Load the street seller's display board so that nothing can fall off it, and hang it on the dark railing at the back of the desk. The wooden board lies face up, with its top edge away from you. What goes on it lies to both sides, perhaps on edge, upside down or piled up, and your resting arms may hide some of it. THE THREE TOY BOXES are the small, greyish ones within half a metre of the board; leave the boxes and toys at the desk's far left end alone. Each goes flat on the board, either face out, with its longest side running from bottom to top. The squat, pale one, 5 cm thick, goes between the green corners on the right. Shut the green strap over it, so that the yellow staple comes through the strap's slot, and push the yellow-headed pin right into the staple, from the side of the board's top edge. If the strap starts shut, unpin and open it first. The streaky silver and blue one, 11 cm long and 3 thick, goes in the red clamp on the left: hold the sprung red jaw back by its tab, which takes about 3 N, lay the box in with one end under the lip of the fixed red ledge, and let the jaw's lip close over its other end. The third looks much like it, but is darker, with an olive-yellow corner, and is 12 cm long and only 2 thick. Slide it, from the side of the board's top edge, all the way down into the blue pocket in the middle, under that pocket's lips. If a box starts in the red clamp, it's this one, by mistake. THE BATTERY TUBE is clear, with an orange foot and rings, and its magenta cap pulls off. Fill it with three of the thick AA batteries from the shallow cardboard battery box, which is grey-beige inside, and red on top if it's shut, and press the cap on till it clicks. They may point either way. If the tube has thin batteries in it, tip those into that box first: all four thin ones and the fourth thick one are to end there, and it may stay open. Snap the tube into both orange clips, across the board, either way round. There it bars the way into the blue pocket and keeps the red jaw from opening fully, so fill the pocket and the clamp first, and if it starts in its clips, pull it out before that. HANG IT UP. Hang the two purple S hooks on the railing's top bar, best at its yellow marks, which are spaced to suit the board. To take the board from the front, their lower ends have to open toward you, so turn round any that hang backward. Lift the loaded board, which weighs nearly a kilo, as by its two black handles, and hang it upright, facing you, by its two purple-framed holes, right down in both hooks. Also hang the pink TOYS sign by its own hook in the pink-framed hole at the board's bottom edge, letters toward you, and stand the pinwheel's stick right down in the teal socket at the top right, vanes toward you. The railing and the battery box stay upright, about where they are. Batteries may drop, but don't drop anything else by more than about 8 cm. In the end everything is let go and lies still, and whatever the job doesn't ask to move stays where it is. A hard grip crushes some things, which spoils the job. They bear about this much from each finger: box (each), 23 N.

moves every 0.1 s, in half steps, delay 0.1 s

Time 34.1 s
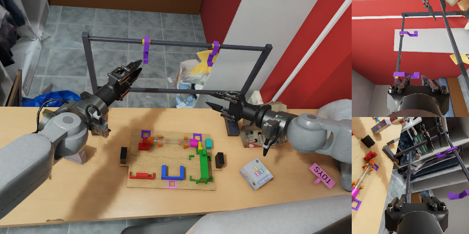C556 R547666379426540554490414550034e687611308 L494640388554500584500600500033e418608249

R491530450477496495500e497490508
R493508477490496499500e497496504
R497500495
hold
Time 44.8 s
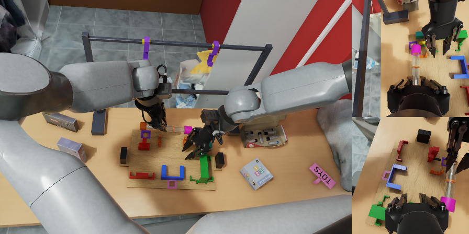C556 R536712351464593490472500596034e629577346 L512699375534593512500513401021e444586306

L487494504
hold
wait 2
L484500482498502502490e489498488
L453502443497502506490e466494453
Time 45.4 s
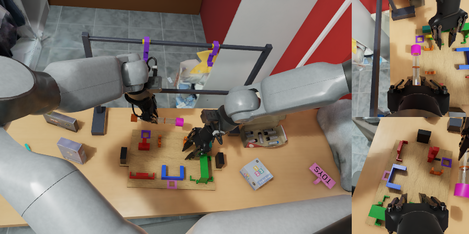C556 R536712351464593490472500596034e629577346 L509698374533594512500513401021e439584299

L428502397497502506490e438492411
L431502359495504503490e428498381
L456500351496506499490e435510374
L488496371497508495490e451516390
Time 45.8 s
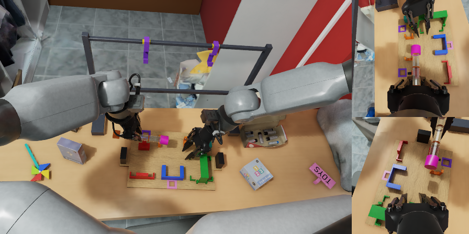C556 R536712351464593490472500596034e629577346 L496698353530595511498512401021e430583285

L504496416499506496490e472514429
L505496466e488506470
L501498492
hold
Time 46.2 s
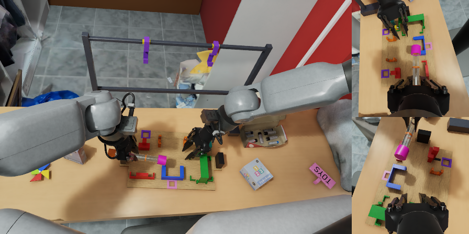C556 R536712351464593490472500596034e629577346 L496698339533594508494511401021e423586271

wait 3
L480522469496496499490e489512474
L454566395486490496490e475538420
L461594333479488491490e469562378
L495576350481492489490e480556398
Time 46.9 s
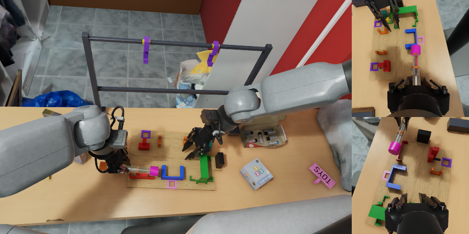C556 R536712351464593490472500596034e629577346 L489707326533594505499506400021e421590262

L512530429491498493490e494524455
L506502487
L502498502
hold
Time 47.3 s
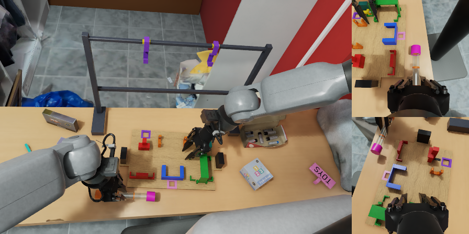C556 R536712351464593490472500596034e629577346 L489713312537593500502500400021e419596251

hold
L502504500
L502508500
L500510502
L498510502
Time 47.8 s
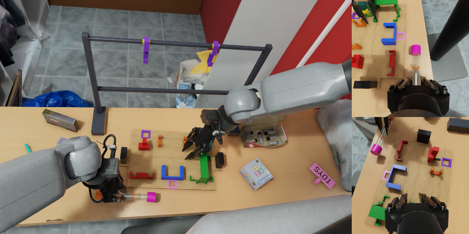C556 R536712351464593490472500596034e629577346 L490714311537593500501500400021e419596252

L498510502
L500510502
L500510502
L497508504
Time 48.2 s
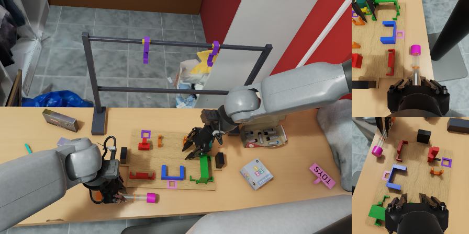C556 R536712351464593490472500596034e629577346 L490716311537593500501500400021e419596254

L497506504
L499506504
L500508502
L500510502
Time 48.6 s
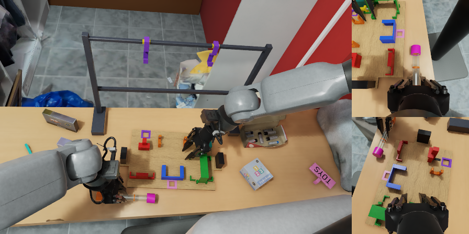C556 R536712351464593490472500596034e629577346 L490718312537593500501500400021e419596255

L498510502
L498506502
L499502504
L499502504
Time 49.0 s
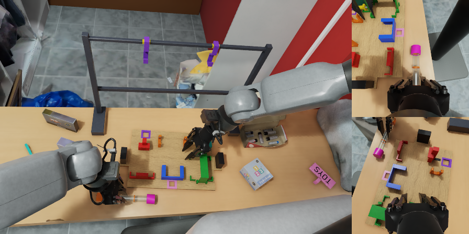C556 R536712351464593490472500596034e629577346 L490719311537593500501499400021e419596256

hold
hold
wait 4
L498500502500500500514
L498500500500500500507
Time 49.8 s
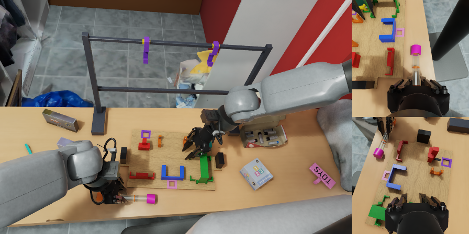C556 R536712351464593490472500596034e629577346 L490719312537593500501500400022e419596257

hold
hold
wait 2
L496488497
L492478499
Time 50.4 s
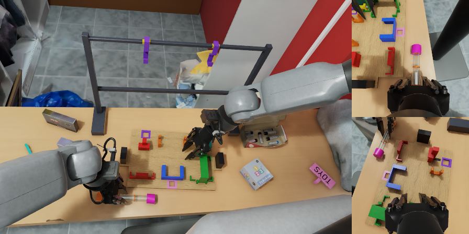C556 R536712351464593490472500596035e629577346 L489719312537593500501499400028e419596256

L494482501
L494482501
L490478499
L494484501
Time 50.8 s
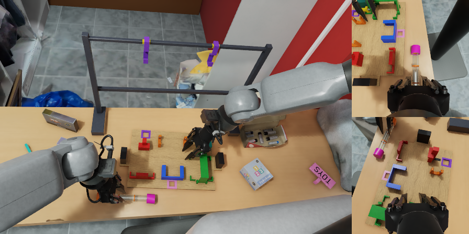C556 R536712351464593490472500596035e629577346 L487714312537593500501499400028e419597251

L494482501
L490476499
L494482501
L496482501502498500540
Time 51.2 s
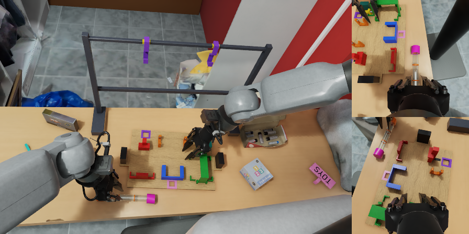C556 R536712351464593490472500596035e629577346 L486710312537593500501500400028e418599245

L492478499500498500540
L496482501500500498540
L498492502500500500530
L500498500500500500519
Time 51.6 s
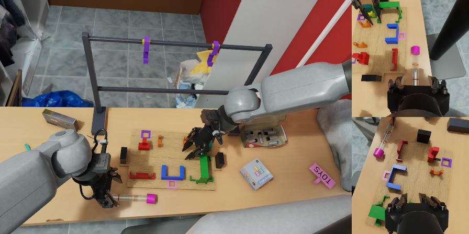C556 R536712351464593490472500596035e629577346 L485707312537593500501500400080e418601242

L500500500500500500508
hold
hold
hold
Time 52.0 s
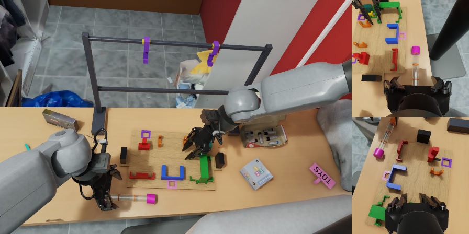C556 R536712351464593490472500596035e629577346 L485707312537593500502500400088e419602240

L501502506501494494500e501508492
L503504521503480478500e503530466
L492508541506460460500e507558434
L466510558509442449500e519574410
L424510564514428445500e531576393
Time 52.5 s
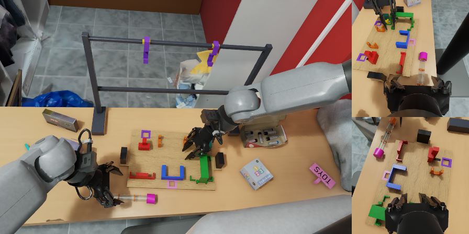C556 R536712351464593490472500596035e629577346 L486707318556582513521501402088e420609232

L389512555517422450500e544572389
L362514533518424460500e549558396
L363514511516436472500e546540418
L401512498510460485500e531522450
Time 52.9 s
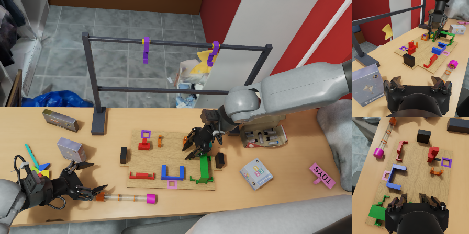C556 R536712351464593490472500596035e629577346 L462708328561553558571496429088e428622211

L456506498503484494500e513508482
L488500502
L496500501
hold
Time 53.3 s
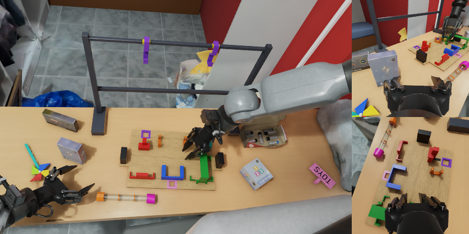C556 R536712351464593490472500596035e629577346 L457709327558551563575496434088e431625206

hold
hold
L491498509504492501500e510510489
L466490528517474496500e531536466
L440482540527452492500e558566446
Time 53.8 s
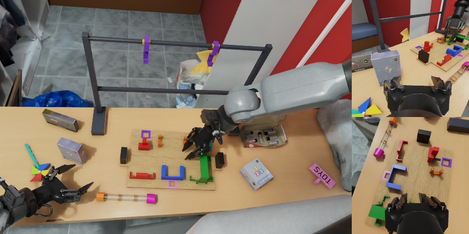C556 R536712351464593490472500596035e629577346 L454708329555549568579498438088e433627204

L426480540532442486500e575582442
L437480534530448486500e575580456
L457488520519466491500e552556475
L483494508508486497500e521524491
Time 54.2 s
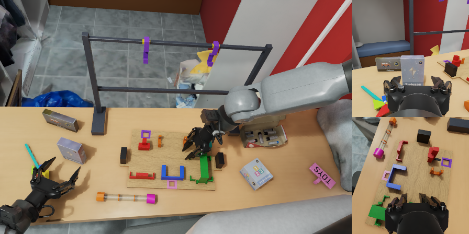C556 R536712351464593490472500596035e629577346 L440705337527528592596499472088e446641194

L494498503
hold
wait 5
L505502511
L507504521500502500500
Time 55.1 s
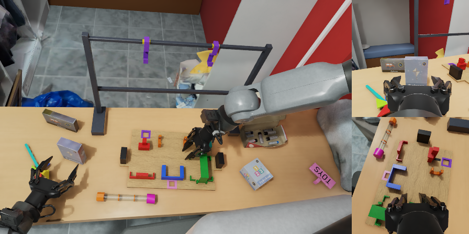C556 R536712351464593490472500596035e629577346 L439704338525527593597500474088e448643194

L509506525
L505508525500504500500
L505510523
L503508521
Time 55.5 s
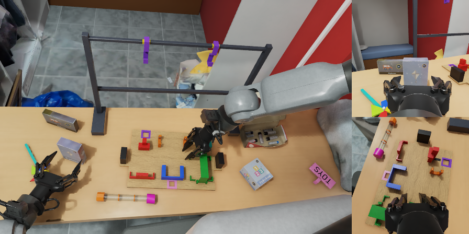C556 R536712351464593490472500596035e629577346 L441705343527526593596500472088e446645198

L502508512
L502508512498502500500
L502508514
L502506516
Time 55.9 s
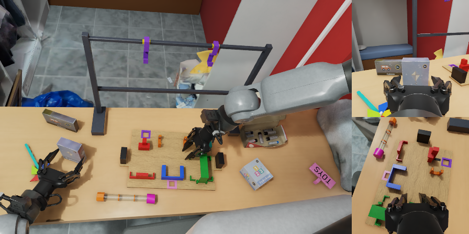C556 R536712351464593490472500596035e629577346 L442706346528526593596500471088e445647200

L499506508498502500494
L498502502498502502494
L496502499500500500488
L498502500500500500488
